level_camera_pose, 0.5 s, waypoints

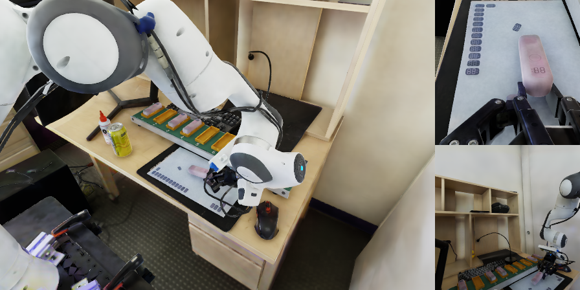R -30 609 557, -63 61 47, 60 1 80, 29. Camera 632, -1 64 77, 100 1 0
R493652389437561547560501580029

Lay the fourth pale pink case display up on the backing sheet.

R492653387437563545559500581000
